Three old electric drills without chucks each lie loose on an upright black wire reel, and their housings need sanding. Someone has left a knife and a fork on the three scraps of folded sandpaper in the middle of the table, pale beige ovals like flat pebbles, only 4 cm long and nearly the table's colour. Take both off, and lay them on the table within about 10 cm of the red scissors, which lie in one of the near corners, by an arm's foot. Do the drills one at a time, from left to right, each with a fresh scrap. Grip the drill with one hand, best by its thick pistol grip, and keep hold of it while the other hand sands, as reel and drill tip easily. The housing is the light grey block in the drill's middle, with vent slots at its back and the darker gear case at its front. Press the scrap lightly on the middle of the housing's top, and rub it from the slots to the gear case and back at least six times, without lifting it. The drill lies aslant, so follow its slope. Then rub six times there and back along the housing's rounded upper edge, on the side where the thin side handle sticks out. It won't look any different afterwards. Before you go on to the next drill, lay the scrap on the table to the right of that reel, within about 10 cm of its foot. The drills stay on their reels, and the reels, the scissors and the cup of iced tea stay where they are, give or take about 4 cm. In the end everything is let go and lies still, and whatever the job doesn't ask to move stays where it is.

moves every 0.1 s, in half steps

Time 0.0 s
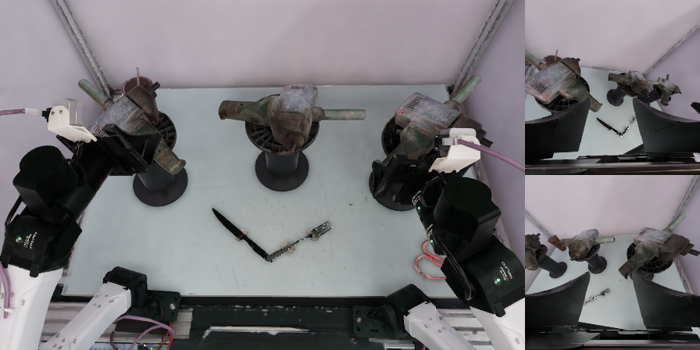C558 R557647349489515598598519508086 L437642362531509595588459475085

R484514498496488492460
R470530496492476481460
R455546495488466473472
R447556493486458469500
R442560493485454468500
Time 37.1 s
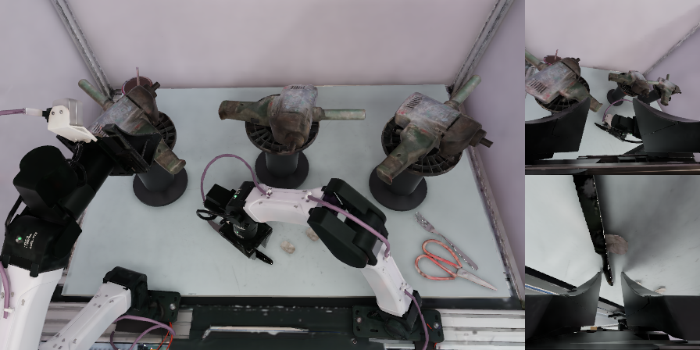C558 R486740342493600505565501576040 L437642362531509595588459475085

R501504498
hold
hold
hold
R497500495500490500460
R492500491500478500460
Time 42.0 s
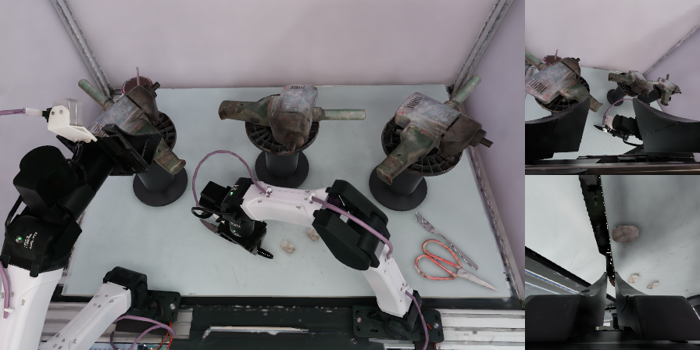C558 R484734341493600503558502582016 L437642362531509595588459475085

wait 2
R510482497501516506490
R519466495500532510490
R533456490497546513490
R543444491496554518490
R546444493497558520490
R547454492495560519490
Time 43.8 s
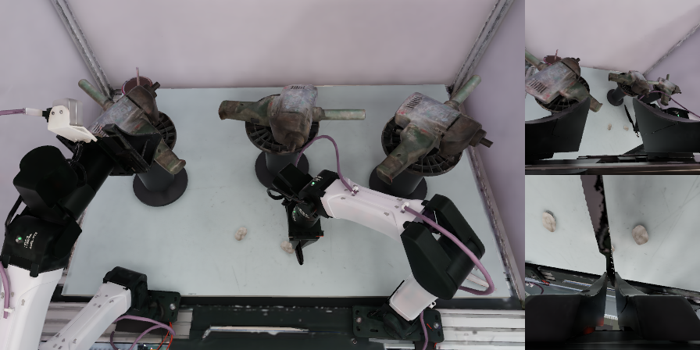C558 R514725341483598511599517501016 L437642362531509595588459475085

R546498488499558517490
R546498488499558517490
R546498488502558517490
R544500486502558517490
R546502488502558517490
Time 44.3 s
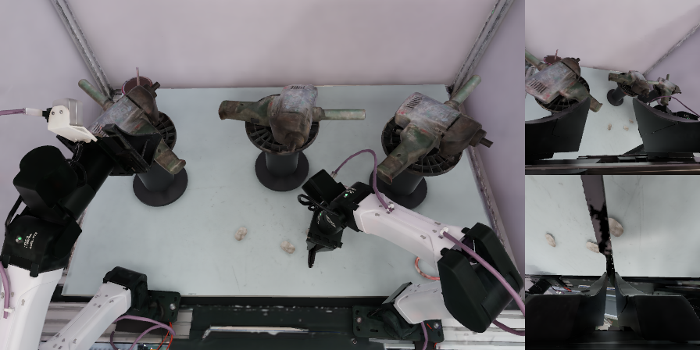C558 R523724338480596518593524472016 L437642362531509595588459475085

R547506489502560517490
R549508490502560517490
R549510493503560515490
R549512496503558515490
R551514500503558512490
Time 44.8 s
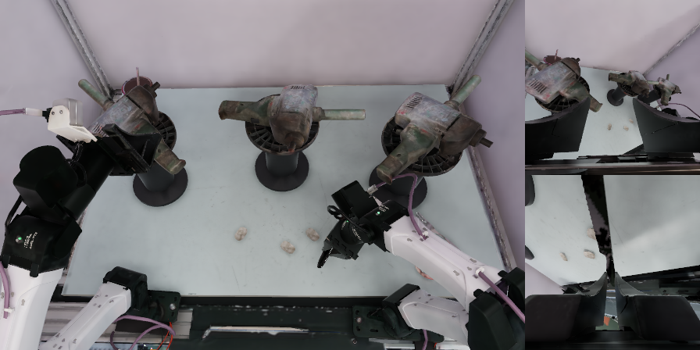C558 R534724336479594528572534440016 L437642362531509595588459475085

R556516501503558512490
R559518503503558510490
R563518504501558508490
R566520504498558506490
R572520503495558503490
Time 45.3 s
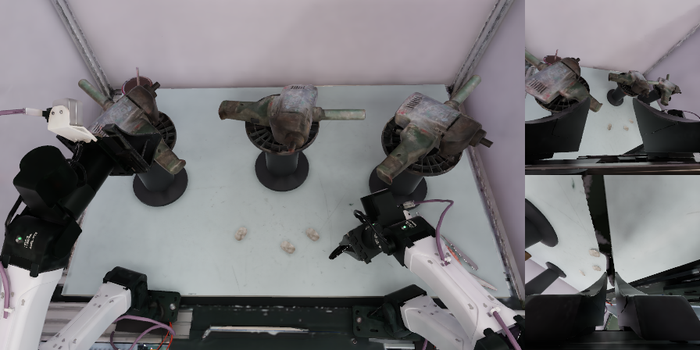C558 R545724338485591538544541420016 L437642362531509595588459475085

R576520504492556501490
R580516502490556500490
R581514500488554499490
R582508499487552497490
R584502500486552499490
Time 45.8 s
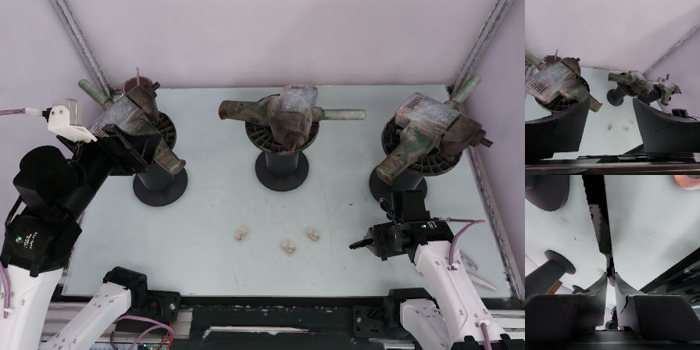C558 R559725340497593537515537409016 L437642362531509595588459475085

R583496504486552499490
R582486509487550500490
R581486508486548502490
R581486508485550503490
R579490506485550506490
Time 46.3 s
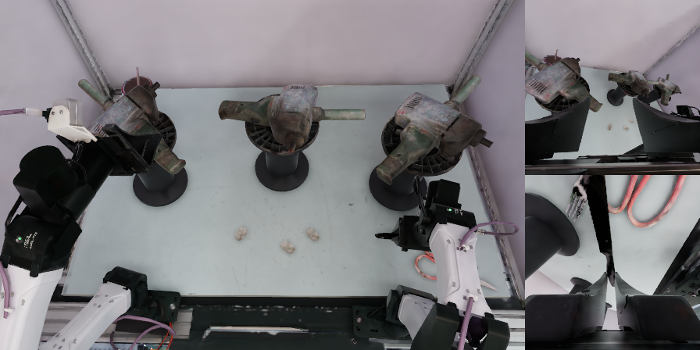C558 R576724341507596527482528406016 L437642362531509595588459475085

R576492507485550506490
R573496507485550506490
R572500509485550506490
R573504511487552507490
R573508514485554509490
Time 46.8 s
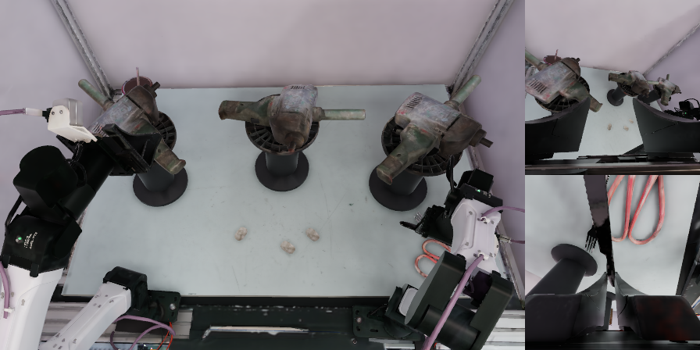C558 R590722344510598516453519414016 L437642362531509595588459475085

R573516517484554508490
R572520519484554508490
R572530519485556506490
R573536517483556505490
R568542518485552503490
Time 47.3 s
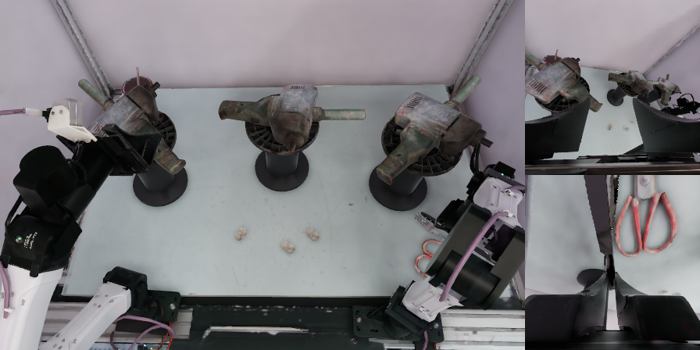C558 R605728349506600503425506434016 L437642362531509595588459475085

R559540516489546501490
R549536513490538500490
R532522505494528498490
R523522500494520498490
R515522497494514498490
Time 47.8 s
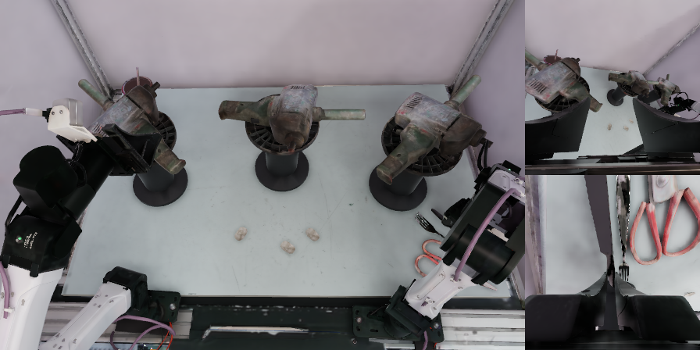C558 R612733352505600498415503447016 L437642362531509595588459475085

R512526491493512499490
R510526490493510499490
R509524492494510501490
R509522492496508499490
R506524489494508501490
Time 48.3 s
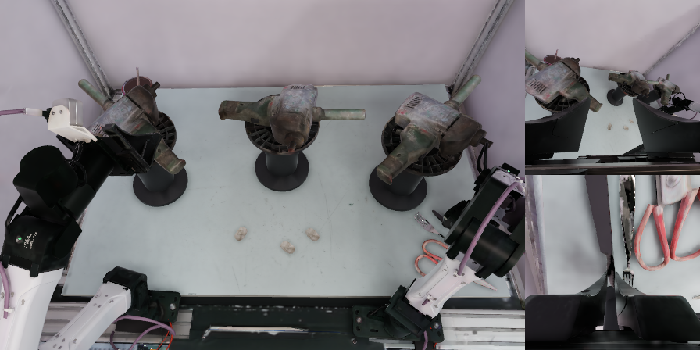C558 R613738353505600496413502450016 L437642362531509595588459475085

R506522489494508501490
R503518487494508501490
R500514484494506501490
R498508486494506501490
R497508485494504501490
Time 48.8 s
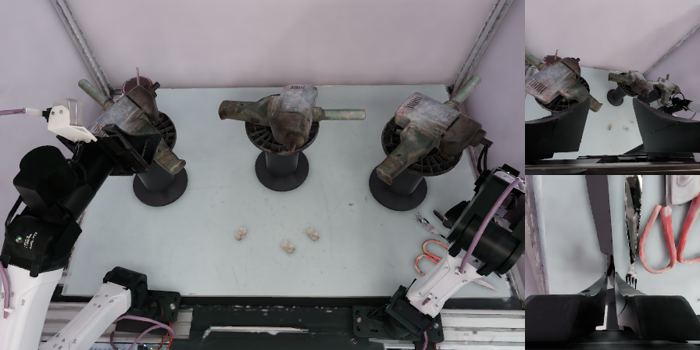C558 R614739353505600497413503451016 L437642362531509595588459475085

R495508483493504502490
R495508483493504502490
R495508483493504502490
R494508485493504502490
R493508487493502502490
R490506487
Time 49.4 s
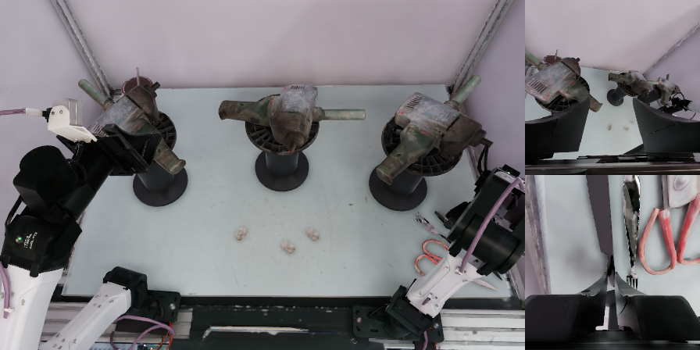C558 R615739352506600495412503453016 L437642362531509595588459475085

R490506490
R492504491
R494502495
R496500499
hold
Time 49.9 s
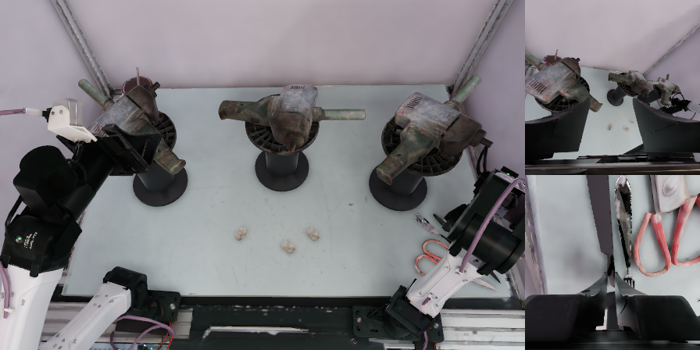C558 R614740351504600493412501453016 L437642362531509595588459475085

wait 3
R503500502503492500490
R505502504503486500490
R505502504501486498490
R503502505501488498490
R505502507503492500490
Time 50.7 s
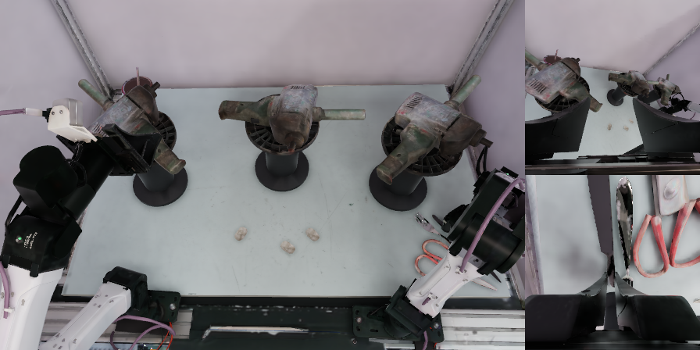C558 R614740351504600493413500450016 L437642362531509595588459475085

R505500507503494500490
R505500507503494500490
R505500507
R507500508
R507500508
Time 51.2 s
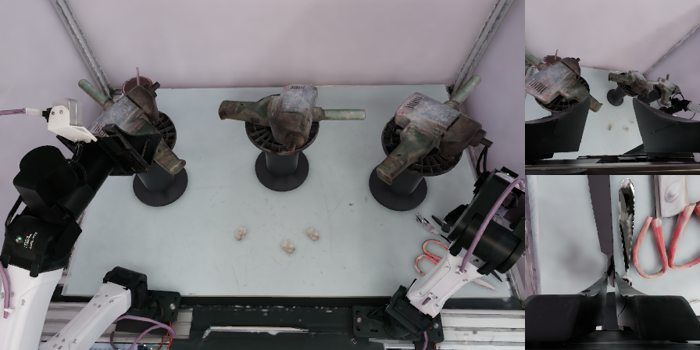C558 R614740350504600493415499448016 L437642362531509595588459475085

R507500508
R507500508
R505500507
R505500507
R503498505
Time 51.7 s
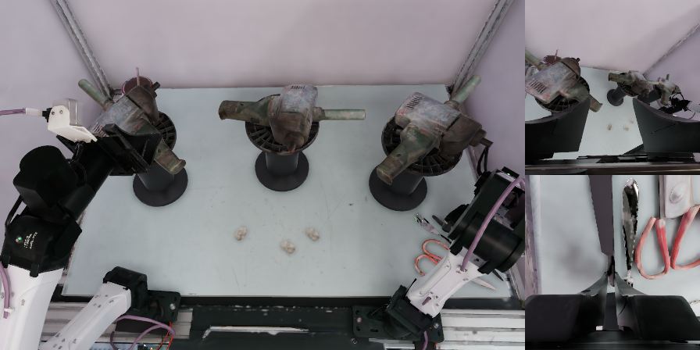C558 R614741351504600493415500448015 L437642362531509595588459475085

R502498504
hold
hold
hold
hold
R497498500500502500516 L500500500500500500460
